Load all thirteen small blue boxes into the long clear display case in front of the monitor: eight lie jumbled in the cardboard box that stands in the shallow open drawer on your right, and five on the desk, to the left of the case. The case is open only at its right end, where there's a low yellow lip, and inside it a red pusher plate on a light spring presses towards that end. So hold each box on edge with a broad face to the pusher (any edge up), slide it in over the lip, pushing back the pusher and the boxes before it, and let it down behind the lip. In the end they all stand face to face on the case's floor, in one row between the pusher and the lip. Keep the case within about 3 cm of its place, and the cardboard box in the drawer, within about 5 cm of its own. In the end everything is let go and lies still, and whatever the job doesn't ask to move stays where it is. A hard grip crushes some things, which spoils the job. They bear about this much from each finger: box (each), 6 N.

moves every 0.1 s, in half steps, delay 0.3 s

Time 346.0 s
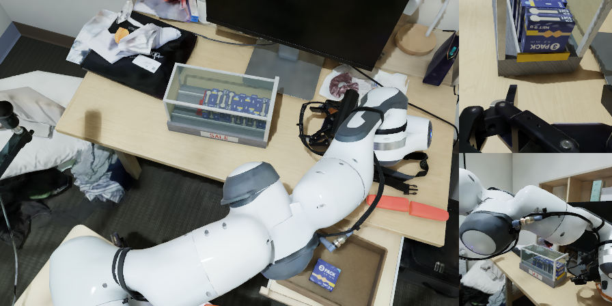C565 R555755396427555540537483591088e518675300

R508488426501468484500
R511486425501468484500
R514486409502466478500
R513486391504466474500
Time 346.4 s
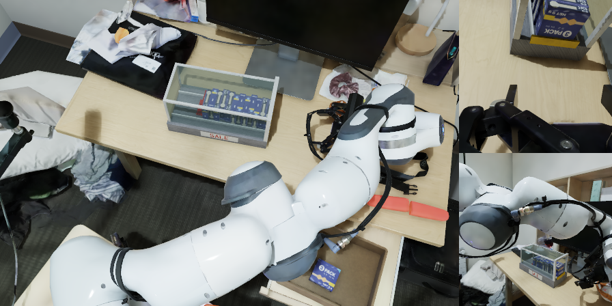C565 R561754391430562534525476594088e518671299

R506486404502474480500
R501488396504476476500
R498494389506476472500
R488496407502480478500
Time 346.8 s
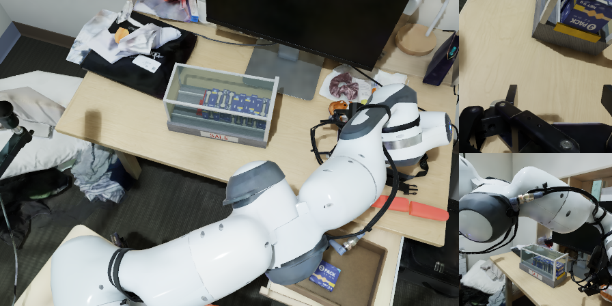C565 R566755381434570527507469595088e520664295

R481494396502478476500
R481496390504476472500
R478494408504480476500
R475494399504480474500
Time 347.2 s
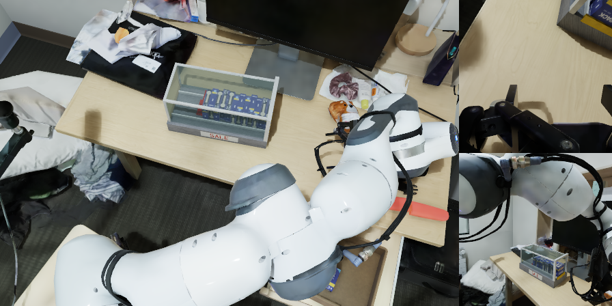C565 R569756371441576527496464593088e521652288

R475496393507478470500
R473494413504480476500e477412438
R470494407504478474500e474412433
R472494405509476471500
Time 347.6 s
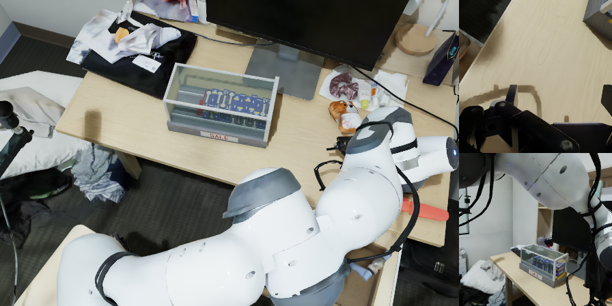C565 R571757361448581527485461591088e520642282

R470492425506480476500
R469492417508478475500
R469492413509476471500
R470490431506480474500
